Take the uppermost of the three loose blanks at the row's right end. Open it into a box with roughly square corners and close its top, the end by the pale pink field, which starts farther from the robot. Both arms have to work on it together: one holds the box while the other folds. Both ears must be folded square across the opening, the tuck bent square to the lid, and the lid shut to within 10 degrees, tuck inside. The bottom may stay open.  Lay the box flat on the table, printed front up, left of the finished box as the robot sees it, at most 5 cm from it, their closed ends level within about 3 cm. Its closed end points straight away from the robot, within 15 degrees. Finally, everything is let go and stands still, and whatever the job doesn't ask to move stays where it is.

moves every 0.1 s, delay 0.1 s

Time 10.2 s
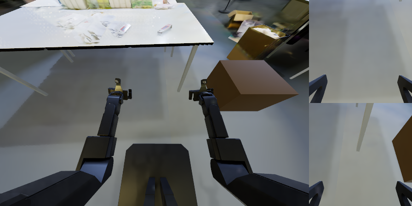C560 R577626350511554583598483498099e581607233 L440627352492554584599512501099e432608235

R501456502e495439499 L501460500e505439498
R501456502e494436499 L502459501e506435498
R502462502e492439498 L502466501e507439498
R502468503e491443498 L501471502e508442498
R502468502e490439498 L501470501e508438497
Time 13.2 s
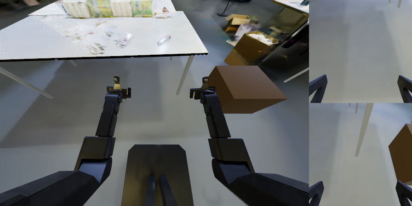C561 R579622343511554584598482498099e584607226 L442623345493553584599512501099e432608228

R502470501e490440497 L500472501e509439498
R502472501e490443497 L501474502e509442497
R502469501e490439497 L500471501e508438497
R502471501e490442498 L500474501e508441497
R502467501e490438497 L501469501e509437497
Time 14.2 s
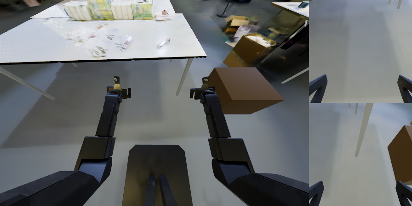C560 R582622354511554584598482498099e587607237 L445623356493554584599512501099e435608239

R502476501e491447497 L501479501e508446498
R502478501e491450498 L501481500e508449497
R502481500e491453497 L501485500e509452497
R502481499e492455498 L501485500e508455498
R502481499e493458498 L499487499e507458498
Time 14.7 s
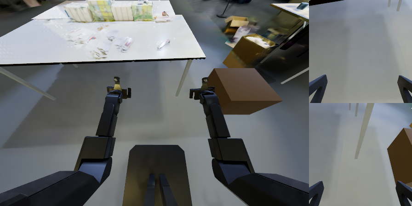C559 R580622351511553584598482498099e585605233 L443622353493552585599513500099e433606236

R502482499e493461498 L499486499e506460498
R501483500e493464498 L499485499e506463498
R500484499e494467498 L500484500e506466498
R500483499e495469498 L501484499e505469498
R500483500e496472499 L502484499e504472499
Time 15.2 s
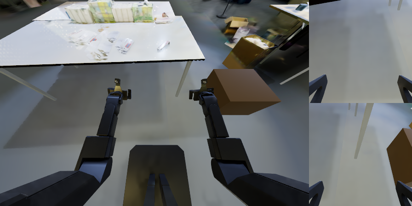C559 R578625350512553584598481497099e582606233 L440627354493553585599513500099e431606236

R501483500e497475500 L501483500e503474499
R500484500e498477499 L500483500e502477500
R500483500e499480500 L500484500e501480500
R500484500e499483500 L500484500e501483500
R500487500e499486500 L500487500e501486500
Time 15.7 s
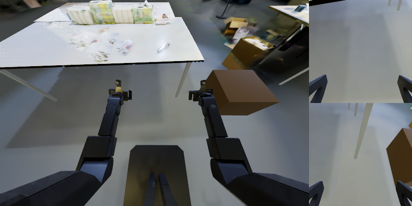C561 R578626341512553584598481498099e581604224 L440627344493553585599513500099e432605226

R500490501e499489500 L500490500e501489500
R500492501 L500493500
R499496501 L501495501
R500499500 L500497501
L501497501
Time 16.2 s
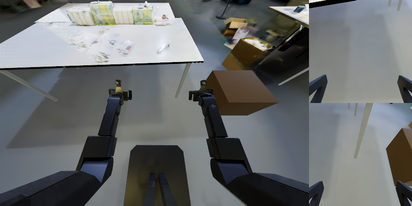C560 R579627346512553584598481498099e583605229 L441628348492553584599513501099e434606230

L501497500
L501497500
L501498501
L500498501
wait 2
R499497499499500500500 L500495498499503500500
R498495497498499500500 L499490497498505500500
R497490495497498501500 L496477495497509501500
R496486493495497502500 L490469492495513503500
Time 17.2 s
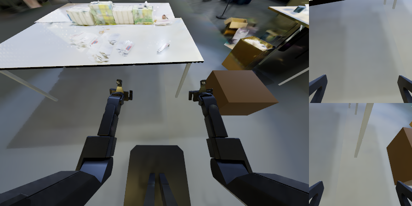C560 R578626345511556582598482500099e583605229 L444627347499556583599511494099e432605230

R496481489494496502500 L485461492496515504500
R496478487493496502500 L486459492496516503500
R498475486492496501500 L487459492496516503500
R497475485492495501500 L487456495496516504500
R495472486492494502500 L487455495496516504500
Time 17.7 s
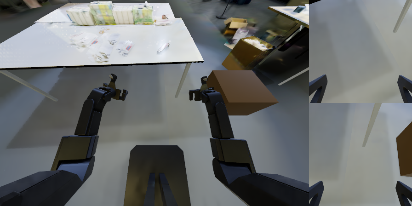C560 R573620339501569572599488509099e585604228 L442615340521568571593509464099e415598231

R497472487492495501500 L488457495496516504500
R497472488493495501500 L487459494496516504500
R495469490493495502500 L488460493495516503500
R496470490493495501500 L488461493495516504500
R496472491494495501500 L490464493494517504500
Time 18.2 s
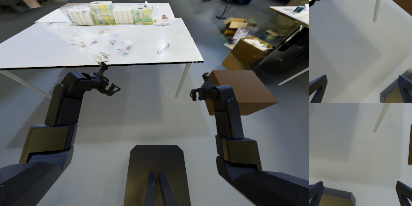C560 R570611330491582557598496521099e589602230 L439596335539575553577505437099e399586238

R498478494496497501500e520489510 L491473495495513503500e462453515
R500484498e523488507 L489484499496507503500e466455510
R502490497499497497500 L489493494495506505500
R497493497498497500500 L494492498497505502500
R497493499 L498492499498504500500e485474506
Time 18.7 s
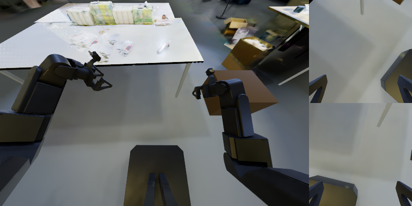C560 R570605327488585551597499523099e596599234 L436585331545580540564503423099e385569244

R497493500e521487506 L496495500498502501500e483471504
R497493499499498500500e527484507 L489496497497503504500
R502493498498496496500 L494492498498503501500
R499492500 L495493499498503501500
R498494500e518487505 L494495500e488475503
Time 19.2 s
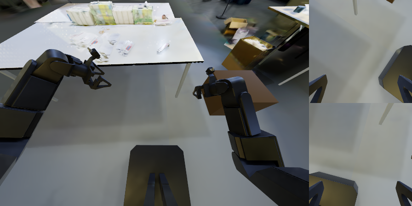C560 R570603326488587548597500525099e603595236 L437582330548581534558500418099e381561246

R497497499e517488504 L493497502e489477502
R502497499500498497500 L490500499499499503500
R501495501 L496499500
R500496501 L497499500
R499496501
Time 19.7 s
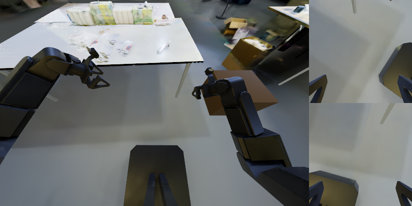C560 R568603325487587547597500526099e606593237 L436582330547582533557501418099e378556247

R499497501
R500498501
hold
hold
B505501500
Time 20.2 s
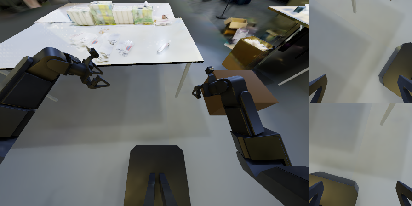C560 R568602326487587548596500526099e606592237 L436582330547582533557501418099e378556247

B510503500
B514504500
B518505500
B519506500
B520506500
B520506500
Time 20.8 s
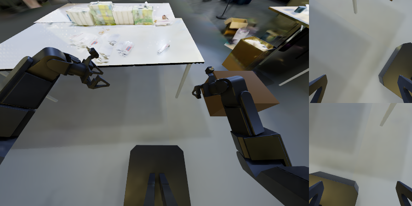C560 R569601331487587548597500526099e606591242 L437580335547582533556501417099e379555252

B520506500
B520507500
B519507500
B519507500
B519506500
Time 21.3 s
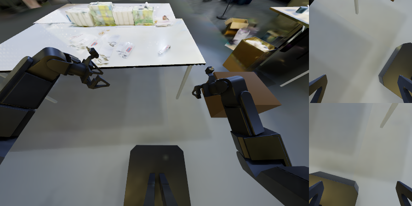C560 R567603329487587548597500526099e605594240 L435583334547582533556501417099e377557251

B519506500
B520506500
B520506500
B520507500
B520507500
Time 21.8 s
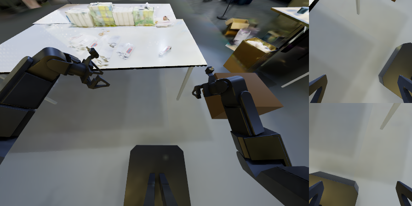C560 R569604331487587548596500527099e608594243 L437583335547582533557501418099e380557251

B519507500
B519506500
B519506500
B519506500
B520506500
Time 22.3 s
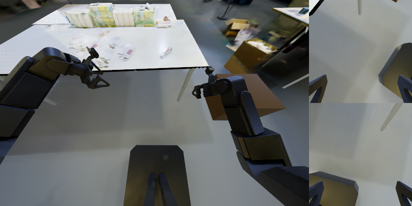C560 R567598331487587548596500526099e605588242 L434578334547582533557501418099e377552251

B520506500
B520506500
B520507500
B519507500
B519507500
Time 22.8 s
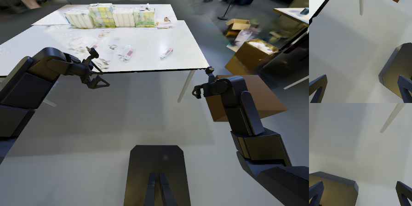C560 R568603326488587548597500523099e603593236 L436582334548582532555501416099e376556252

B519506500
B520506500
B520506500
B520506500
B520506500
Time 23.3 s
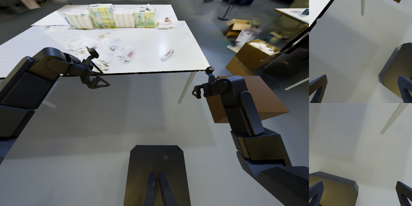C559 R568603331487587548597500525099e605594242 L436583337548582533556501417099e377557255

B519507500
B519507500
B519507500
B519506500
B520506500
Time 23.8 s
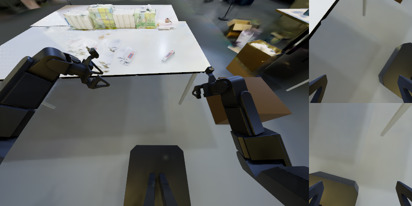C559 R568605329487587548597500526099e606595240 L436584334547582533556501417099e378559250

B520506500
B520506500
B520506500
B519506500
B519506500
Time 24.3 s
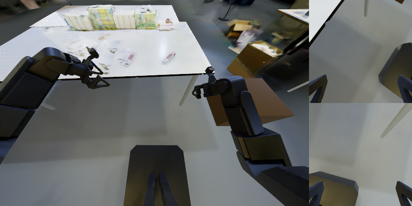C559 R571602331487587548597500526099e609593242 L439582336547582533556501417099e381556253

B519507500
B519507500
B520507500
B520506500
B520506500
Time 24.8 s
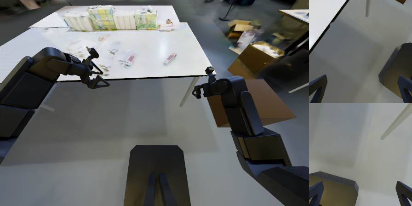C559 R567603332487587548597500526099e604593243 L435582337547582533556501417099e377556254

B520506500
B519506500
B519507500
B519507500
B519507500
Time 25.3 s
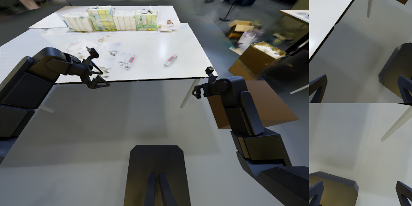C560 R568602331487587548597500526099e605592242 L435581335547582533557501418099e377556252

B520506500
B520506500
B520506500
B520506500
B519506500
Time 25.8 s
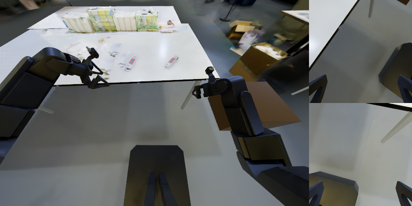C560 R569601332487587548596500526099e607591243 L437580336547582533557501418099e380555252

B519506500
B519507500
B519507500
B520507500
B520506500
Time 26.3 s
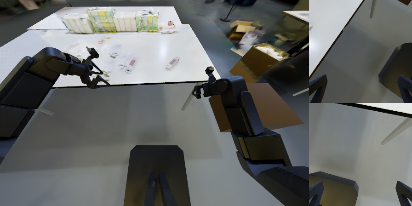C560 R565601333487587548596500526099e602591244 L432580337547582533557501418099e375555253

B520506500
B520506500
B519506500
B519506500
B519507500
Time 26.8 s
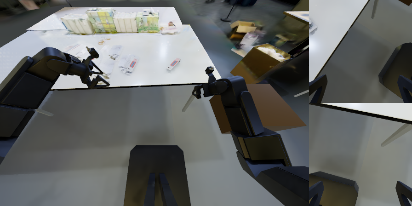C560 R568602330487587548597500526099e606593241 L436582334547582533557501418099e378556250

B519507500
B520507500
B520506500
B520506500
B520506500
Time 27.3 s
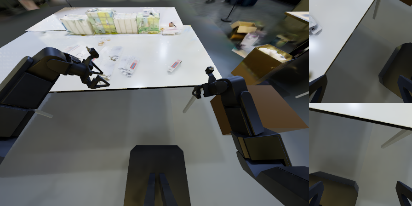C560 R572603335487587548597500526099e609594246 L439583339547582533557501418099e381557256

B519506500
B519506500
B519506500
B519507500
B520507500
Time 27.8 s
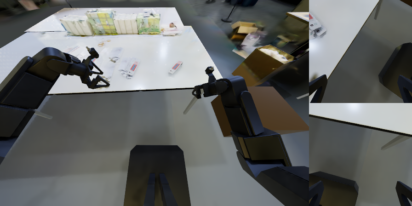C560 R572600331487587548597500526099e609590242 L440579336547582533557501418099e381554253

B520507500
B520506500
B520506500
B519506500
B519506500
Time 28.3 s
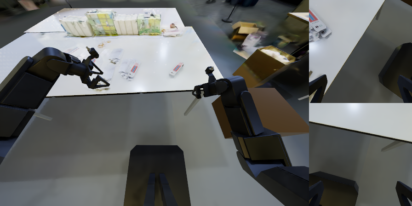C560 R568603329487587548597500526099e606593240 L436582334547582533556501417099e378556251

B519506500
B519506500
B520507500
B520507500
B520507500
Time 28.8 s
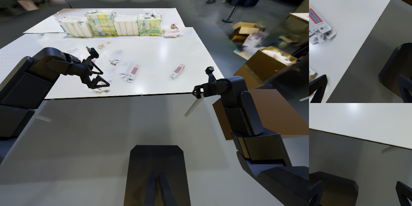C560 R571604333487587548597500526099e609594244 L439583338547582533557501418099e381558254

B520507500
B520506500
B519506500
B519506500
B519506500
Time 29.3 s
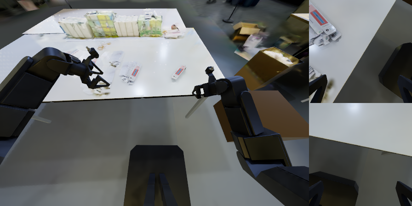C560 R569604330487587548597500526099e607594241 L437583334547582533557501418099e379558251

B519506500
B519506500
B520506500
B520507500
B520507500
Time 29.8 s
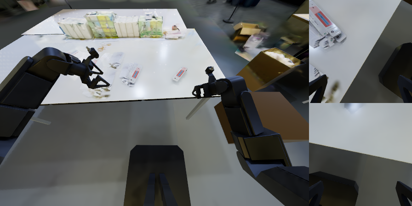C560 R571603329487587548597500525099e608593240 L439582335548582533556501417099e380557253

B520507500
B519506500
B519506500
B519506500
B519506500
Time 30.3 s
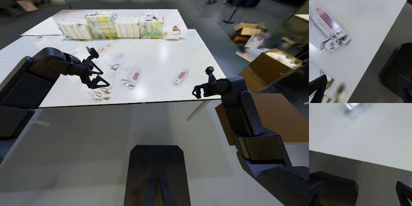C559 R567602327487587548596500527099e605592238 L435581331547582533557501418099e377556247

B520507500
B520507500
B520507500
B520506500
B519506500
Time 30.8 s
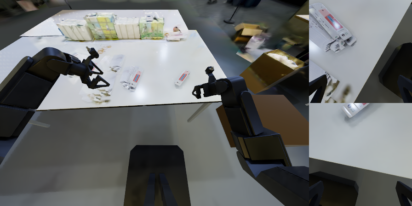C560 R568603328487587548597500526099e606593239 L436582333547582533557501418099e378557249

B519506500
B519506500
B519506500
B520506500
B520506500
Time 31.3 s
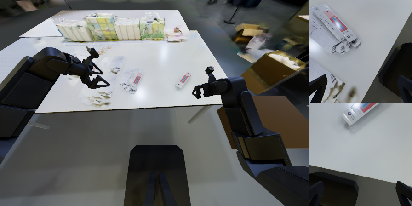C559 R567603331488587548597500524099e603593242 L435582338548582532555501417099e375557256

B520507500
B520507500
B519507500
B519507500
B519506500
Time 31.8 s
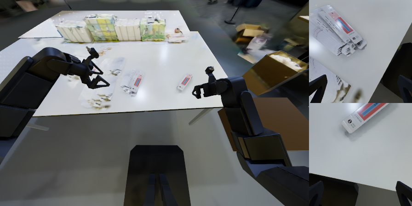C559 R570602331487587548597500525099e607593242 L437582336547582533556501417099e379556253

B519506500
B520506500
B520506500
B520506500
B520506500
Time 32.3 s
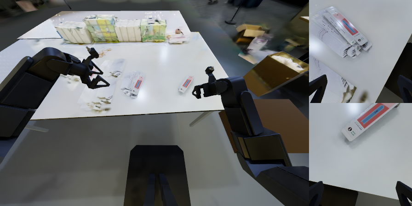C560 R570606332486587548596500527099e608596243 L437585335547582534558501418099e381560250

B519506500
B519507500
B519507500
B519507500
B520507500
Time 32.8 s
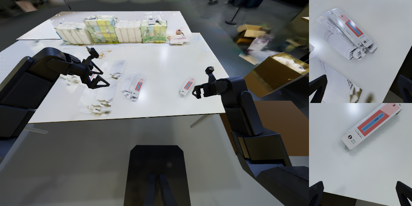C560 R569602330487587548597500526099e606593241 L437582335547582533557501418099e378556252

B520506500
B520506500
B520506500
B519506500
B519506500
